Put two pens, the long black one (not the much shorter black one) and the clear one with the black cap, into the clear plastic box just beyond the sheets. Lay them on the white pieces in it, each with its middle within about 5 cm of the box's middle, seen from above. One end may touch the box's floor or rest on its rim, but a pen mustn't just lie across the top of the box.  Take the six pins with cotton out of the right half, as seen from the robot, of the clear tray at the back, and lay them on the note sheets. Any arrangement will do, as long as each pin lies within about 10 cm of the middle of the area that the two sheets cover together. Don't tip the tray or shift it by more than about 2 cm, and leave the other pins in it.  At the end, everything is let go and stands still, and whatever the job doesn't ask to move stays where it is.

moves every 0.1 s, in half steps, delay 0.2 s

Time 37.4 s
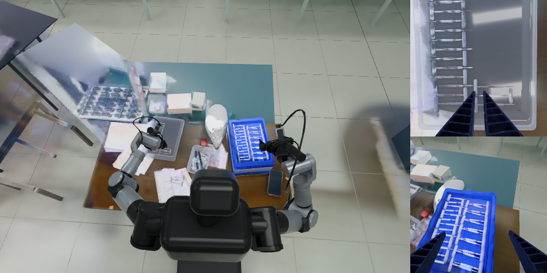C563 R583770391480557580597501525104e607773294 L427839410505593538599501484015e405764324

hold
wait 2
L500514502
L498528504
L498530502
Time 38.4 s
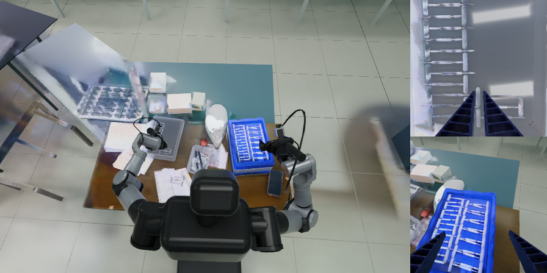C563 R583770391480557580597501525104e607773294 L426846413506593537599500485015e410766327

L498502498500498500485
L498502498500500500495
L498502498500500500495
L496502498500500500495
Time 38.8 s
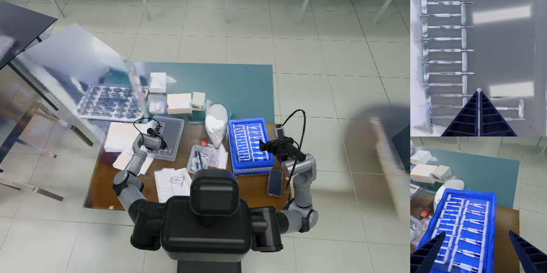C563 R583770391480557580597501525104e607773294 L426847413505593537599500485005e410766327

L496502498
L498502498
L498502498
L498502498
L498502498
L498502498
L498502498
hold
L498480500
L498458502
L514442465
L530438424
L543464386
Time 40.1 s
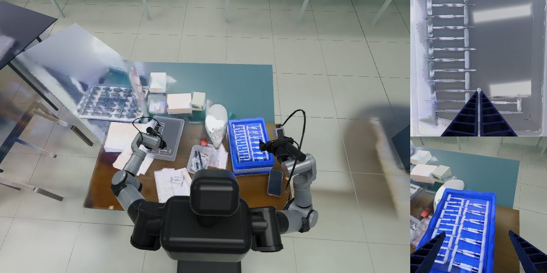C563 R583770391480557580597501525104e607773294 L425842411505593537599500486005e407765324

L547480375
L550494365500506500495
L550494367500506500495
L548502365e477518421
